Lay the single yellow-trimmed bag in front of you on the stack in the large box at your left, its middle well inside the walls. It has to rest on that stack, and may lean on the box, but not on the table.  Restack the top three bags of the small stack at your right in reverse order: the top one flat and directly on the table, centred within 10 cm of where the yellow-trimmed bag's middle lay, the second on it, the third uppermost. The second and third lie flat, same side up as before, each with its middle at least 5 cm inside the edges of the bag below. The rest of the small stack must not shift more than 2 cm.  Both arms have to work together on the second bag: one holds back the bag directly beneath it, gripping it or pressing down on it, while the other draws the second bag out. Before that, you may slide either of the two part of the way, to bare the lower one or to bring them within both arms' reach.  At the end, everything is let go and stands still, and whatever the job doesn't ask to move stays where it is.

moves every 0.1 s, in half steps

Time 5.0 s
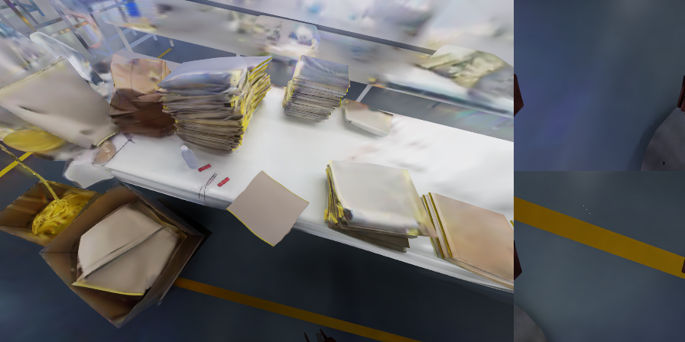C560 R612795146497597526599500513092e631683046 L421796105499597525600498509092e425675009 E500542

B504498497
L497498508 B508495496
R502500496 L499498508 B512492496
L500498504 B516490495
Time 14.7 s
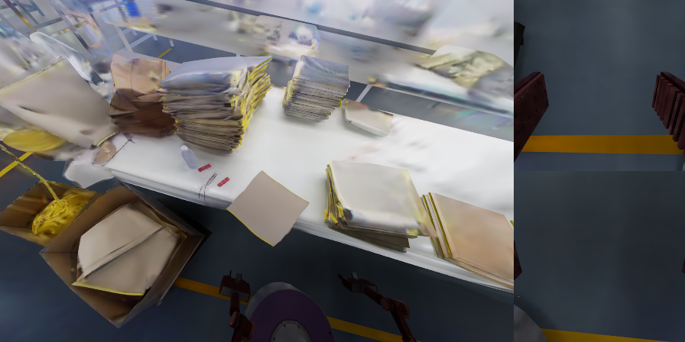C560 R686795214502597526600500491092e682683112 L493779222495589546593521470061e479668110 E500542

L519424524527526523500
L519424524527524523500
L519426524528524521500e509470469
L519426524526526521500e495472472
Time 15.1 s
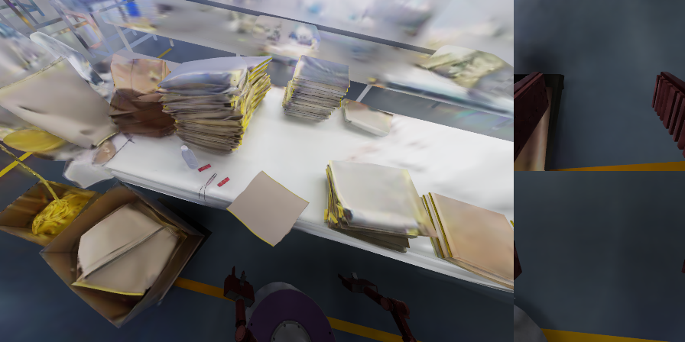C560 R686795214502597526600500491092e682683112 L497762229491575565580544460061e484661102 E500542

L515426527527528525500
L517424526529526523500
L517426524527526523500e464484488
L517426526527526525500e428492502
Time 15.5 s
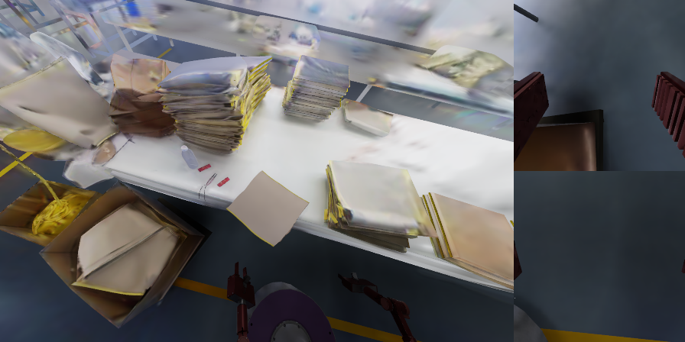C560 R686795214502597526600500491092e682683112 L501746235494558581563566458061e480657099 E500542

L517424528529526525500
L515426531529528523500
L512430533529528523500
L508434537529528523500
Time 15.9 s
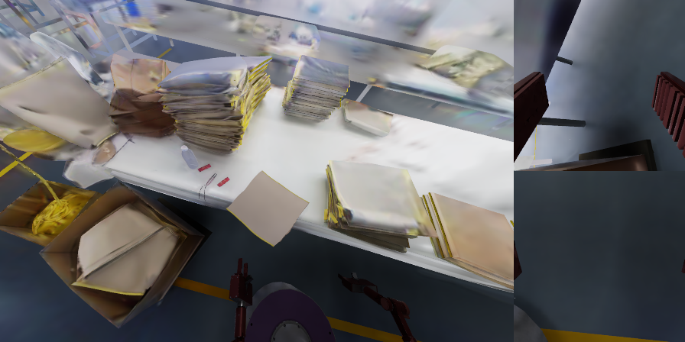C560 R686795214502597526600500491092e682683112 L504730241503539592541583463061e462657103 E500542

L509436541529528523500
L507438542529526523500
L505438544530528521500
L505438544530528521500e407500572
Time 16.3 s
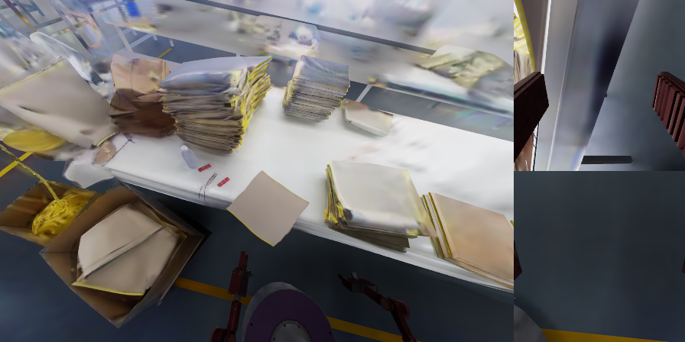C560 R686795214502597526600500491092e682683112 L505716251518519596521595477061e444658115 E500542

L503440544529528523500
L507440546526526519500
L509440547526522519500
L511448545520518514500
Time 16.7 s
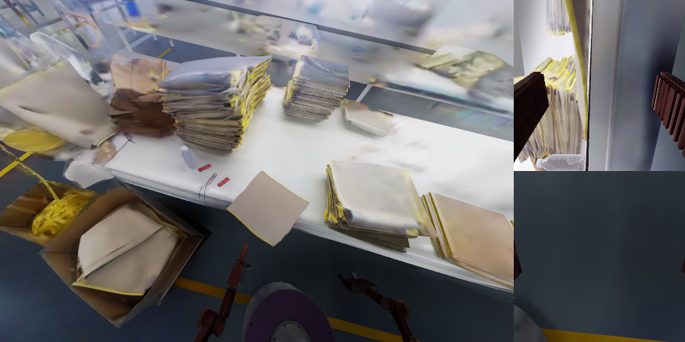C560 R686795214502597526600500491092e682683112 L507704261534504594504600494061e430658129 E500542

L511456543513514511500
L510472533507506505500
L509482523504502502500
L503490512
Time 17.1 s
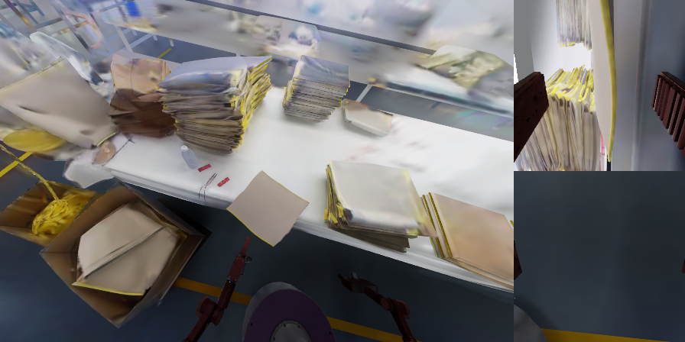C560 R686795214502597526600500491092e682683112 L509698267538501592501600499061e427659135 E500542

L500498504
hold
hold
L503500508
L504500516
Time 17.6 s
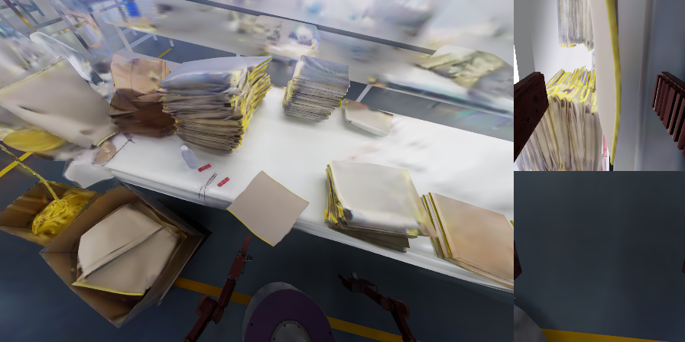C560 R686795214502597526600500491092e682683112 L509698268538500592500600499061e428660136 E500542

L509500529
L513502543
L518500552
L520500558
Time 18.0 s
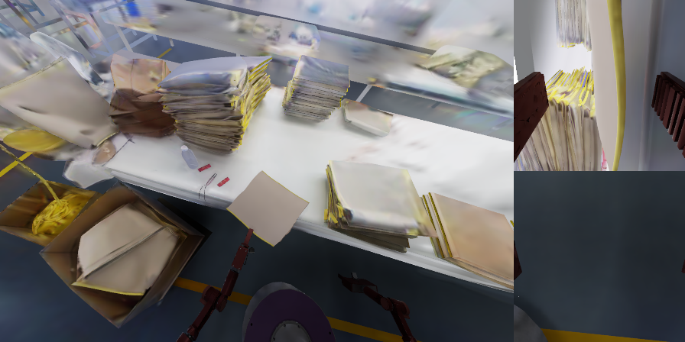C560 R686795214502597526600500491092e682683112 L512698278538501592500600499061e431665141 E500542

L519498548
L516498538
L511500527
L506498517
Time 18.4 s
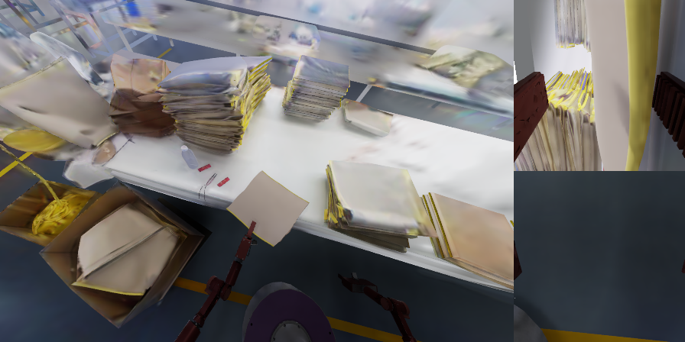C560 R686795214502597526600500491092e682683112 L515698285538500592500600499061e435670146 E500542

L503500508500500500460
L500500502500500500460
L500500500500500500462
L500500500500500500474
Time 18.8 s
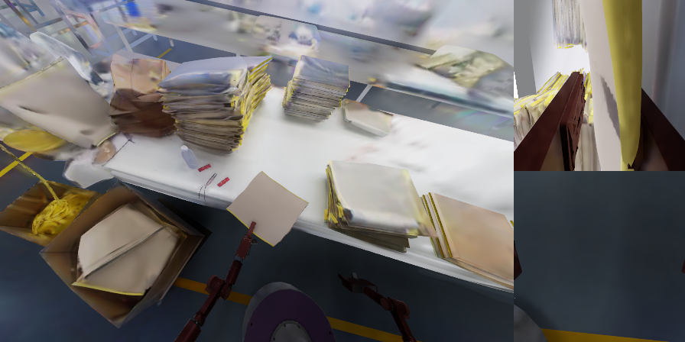C560 R686795214502597526600500491092e682683112 L515699286539501592500600499017e435670146 E500542

L500500500500500500484
L500500500500500500484
L500500500500500500484
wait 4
L498492500
L498484500502500498490
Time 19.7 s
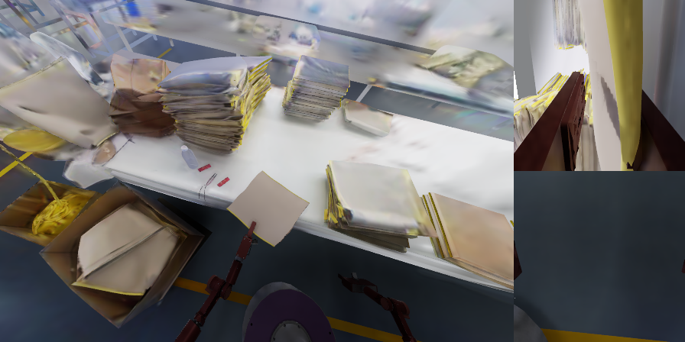C560 R686795214502597526600500491092e682683112 L515698286539501592500600499017e435670146 E500542

L490470497506494495490
L483460494507490493490
L468462479507482493490
L450466467506474495490
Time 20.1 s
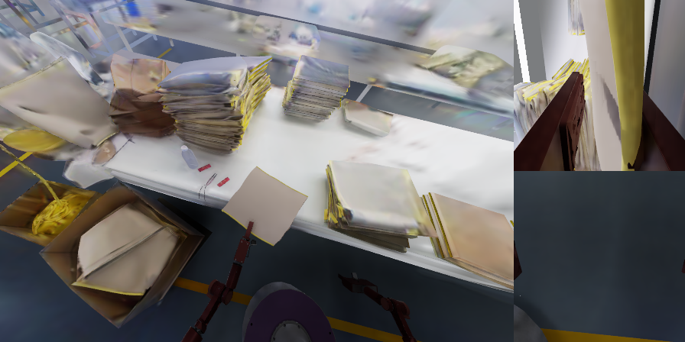C560 R686795214503597526600500491092e682683112 L510689283529494596504600505018e440670138 E500542

L432480449502466498490
L419492437502460498490e561484401
L414498431500456498490e566478408
L414500429498454498490
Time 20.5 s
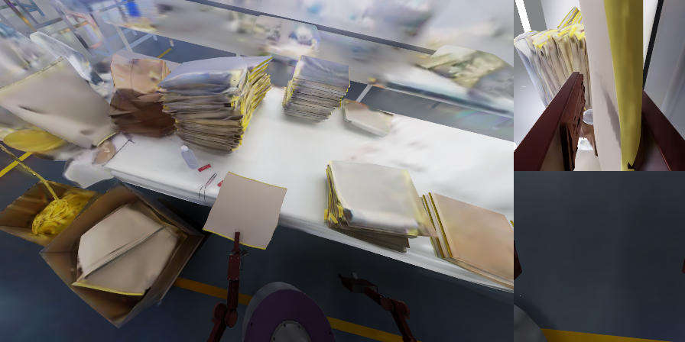C560 R686795214503597526600500491092e682683112 L492687270498492600502600508018e453667119 E500542

L414500429498454498490
L413500427500454498490
L411498427500454500490
L414498429500454500490e560482461
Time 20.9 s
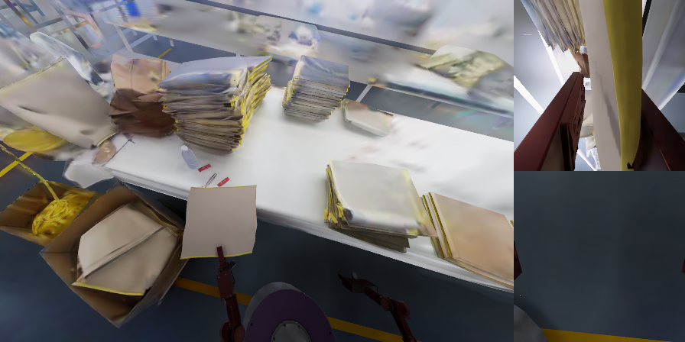C560 R686795214503597526600500491092e682683112 L473686254463492593499600508018e470662105 E500542

L412498433500456498490e553486472
L409500438498458500490
L401504457498462500490
L396506473498468500490
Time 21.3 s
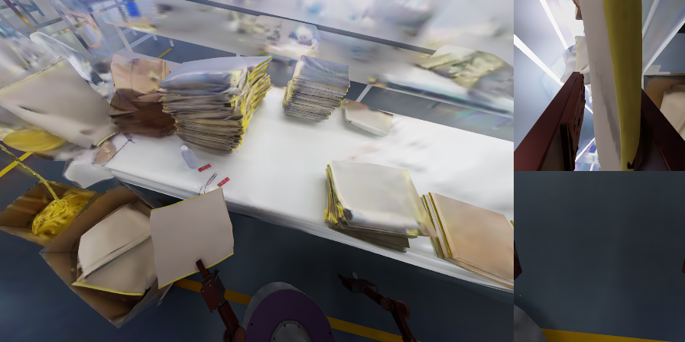C560 R686795214503597526600500491092e682683112 L452687243437494578497600506017e480661102 E500542

L386510492496474500490e492522521
L380514509496476500490e475530533
L379514515496478500490
L377514518496480500490
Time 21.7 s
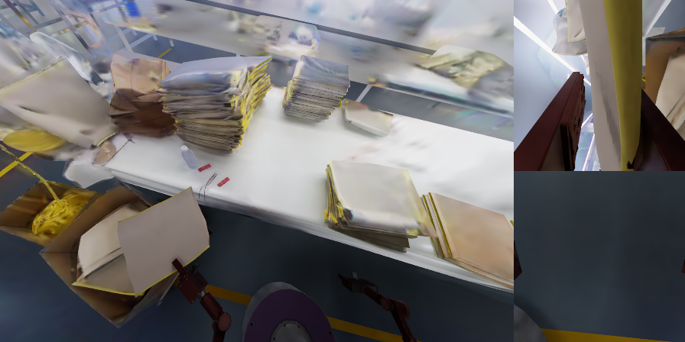C560 R686795214503597526600500491092e682683112 L426690244424496565496600501017e477667109 E500542

L377514518496480502490
L377512520496480502490
L377512520496478500490
L377514518496478500490
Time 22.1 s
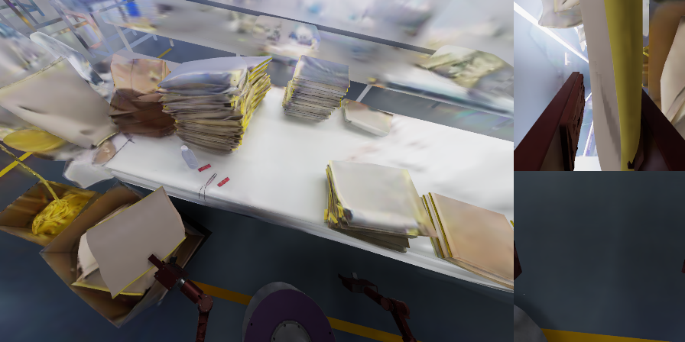C560 R686795214503597526600500491092e682683112 L399694248415498552495600497018e473675121 E500542

L377514518496480500490e453530566
L375512518496480502490e447524570
L380516521494480503490
L386520523494480501490
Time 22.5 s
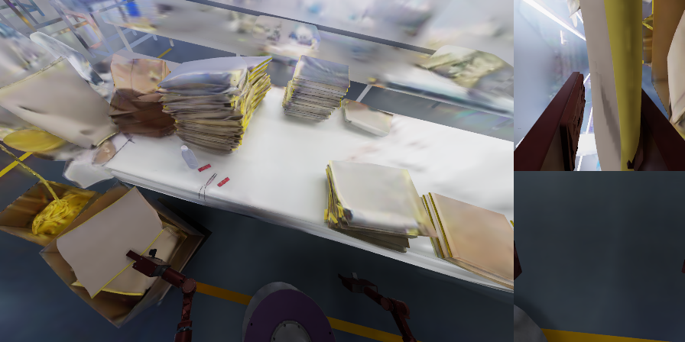C560 R686795214502597526600500491092e682683112 L373698251408499538495600491018e464681136 E500542

L401538531490484499490
L414556538486486500490
L431574546482490500490
L441586553478492498490
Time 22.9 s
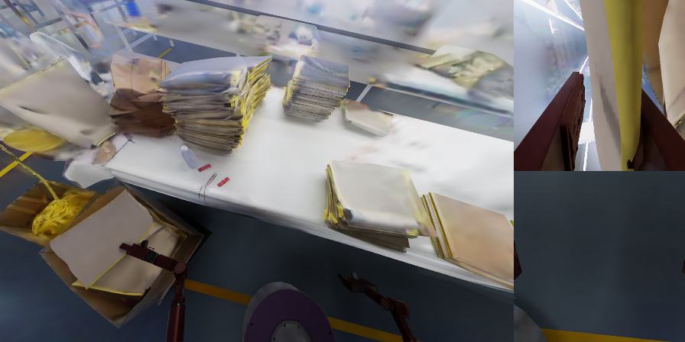C560 R686795214502597526600500491092e682683112 L355713259404504529497598478017e457685155 E500542

L450592554475494497490
L454590553477494496490e467494604
L461578545482494498490e470488596
L468564536488496499490
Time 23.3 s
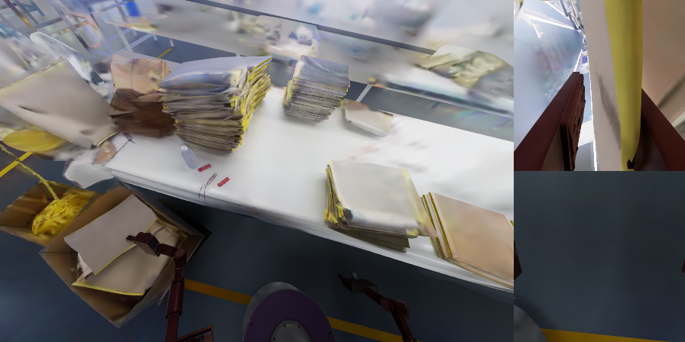C560 R686795214502597526600500491092e682683112 L346732269403510524501593463017e451684175 E500542

L478552522494498501490
L485542512
L490534505
L494526505
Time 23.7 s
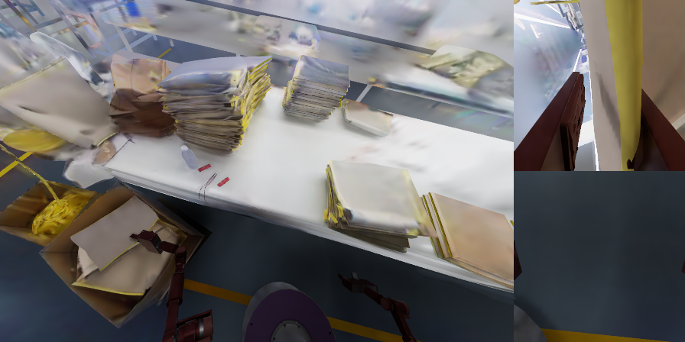C560 R686795214502597526600500491092e682683112 L344741271403510523501592462017e449682186 E500542

L496518500
L498510500
L498506500
L500502500
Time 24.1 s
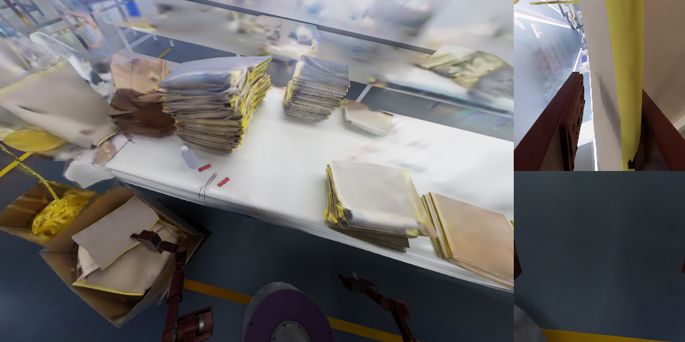C560 R686795214502597526600500491092e682683112 L343743271403510523501593463018e449681189 E500542

hold
hold
R506490499504500500460 L500500500498500500540
R510478499510500499460 L500500500498500500540
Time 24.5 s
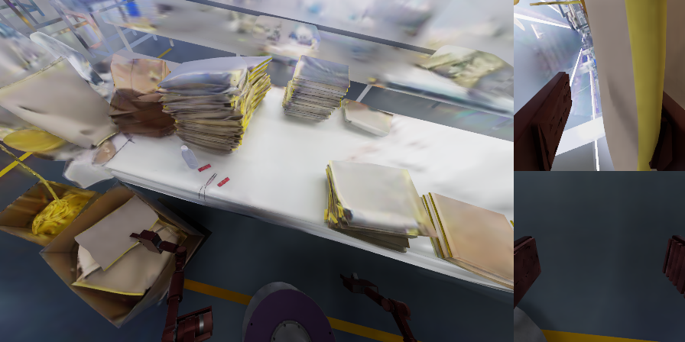C560 R686794214503596528600500491063e683681110 L343743271403510523500592462045e449681189 E500542

R520454496520500498460 L500500500498500500527
R526432495528498497460
R535414490536498496462 L502500500
R541398488542498497477 L506500499
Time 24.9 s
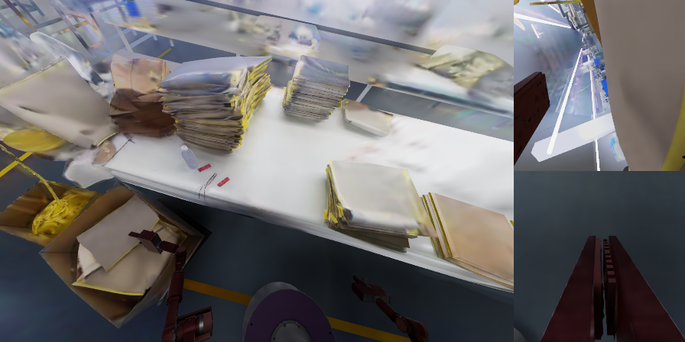C560 R692777215504586551600500492000e689671095 L343742271403510523500592461060e449681188 E500542

R543394485542498497500 L520496496
R545394485544498495500 L533494492
R543394485544498495500 L549488487
R541394486542498497500 L559480484
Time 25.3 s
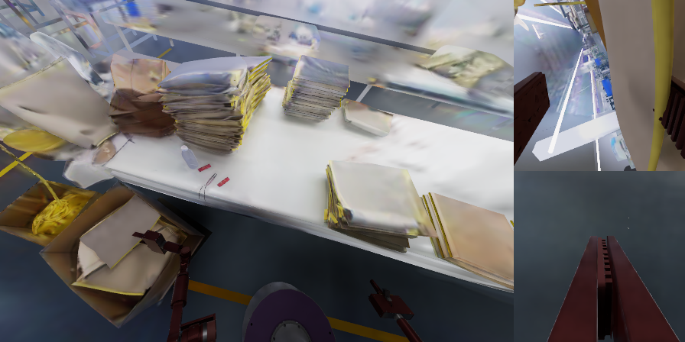C560 R702753213506564577600500492000e704652080 L352739270403510523500592461060e454684181 E500542

R541394489542498497500 L564460481
R541394491542496495500 L566442481
R532392499538494496500 L569434472504506498500
R525390505536494498500 L573428464506512497500
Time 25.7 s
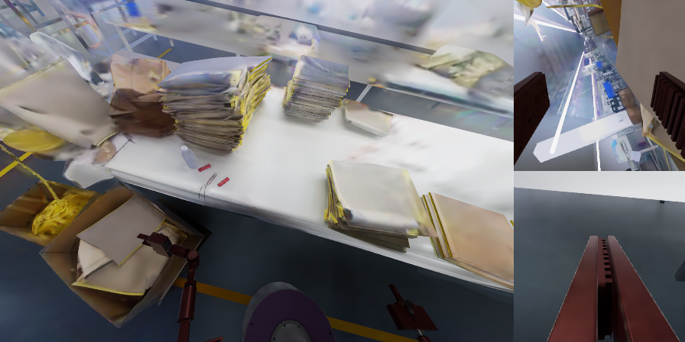C560 R710729212505537593600500495000e718637076 L367725266404510527499593463060e460686163 E500542

R514386517530492501500 L575442447508520495500
R507384525524488499500 L578454437511530493500e495464346
R501384530522486500500 L578466425513536492500e477440333
R498384534520486502500 L577474419513540494500
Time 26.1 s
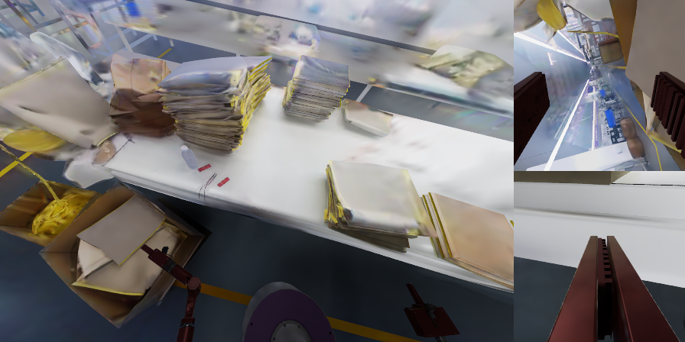C560 R711703218496518598600501504000e728626078 L383715253414510549497597474060e460677132 E500542

R498382534520486502500 L579476417513540494500
R498382534520486502500 L579474419513540494500
R498384534520486502500 L583476428511540495500
R498384534520486502500 L588476440510538497500
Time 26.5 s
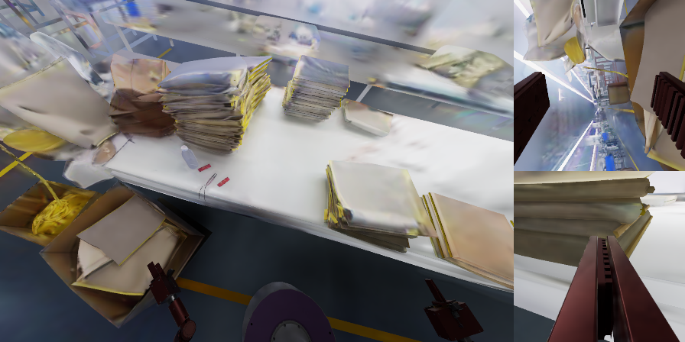C560 R711677226486502599599501514000e738616083 L401709238433506574496599488060e452656107 E500542

R498386536520488502500 L597478465508536497500
R496384539520488500500 L603482487506532497500e459442478
R489404549512490501500 L612484512504528498500
R480424560506490499500 L618486530502528498500
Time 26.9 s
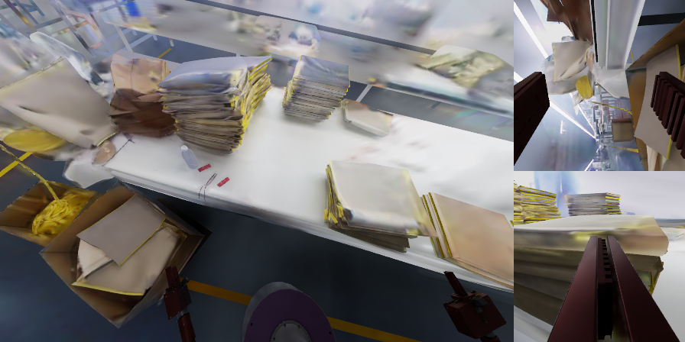C560 R709655236478491597597500523000e745611089 L424705237452504588496600494060e445646102 E500542

R472452579500494498500 L618486536502526498500
R464474596494498497500 L619486537502526498500
R457482607490498497500 L621486537502526498500
R454488614487498495500e512612577 L621486537502524498500
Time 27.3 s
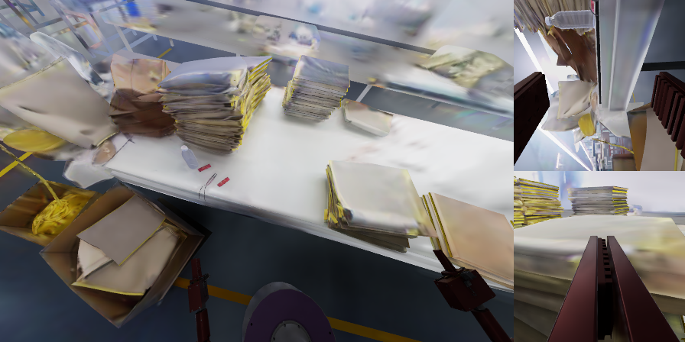C560 R701651257475499597597500525000e749626101 L451702245471504596498600495060e443648105 E500542

R454490616487500495500 L621486537502524498500
R454488616487500495500 L621484537502526498500e487524532
R452488616487500495500 L619484537504526498500e486526538
R452490616485500496500 L619484537504526498500
